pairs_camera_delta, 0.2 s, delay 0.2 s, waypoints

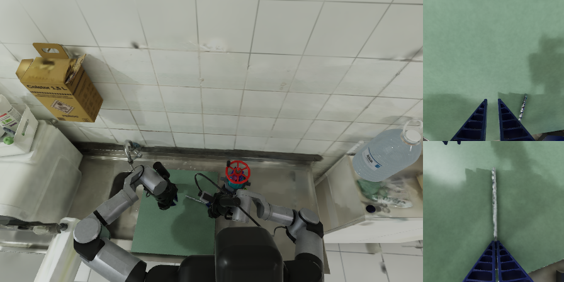R -21 312 1135, -57 19 80, 36 -82 44, 5. L -176 297 1111, 17 53 83, 36 -82 44, 16. Camera 1170, -1 -48 -88

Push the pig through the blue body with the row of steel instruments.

R: position x=+1 y=-9 z=-20 rotation rx=-0.5 ry=+0.2 rz=+0.5 grip=-5 | L: position x=+0 y=+1 z=+1 rotation rx=+0.1 ry=+0.4 rz=+0.7 grip=+1
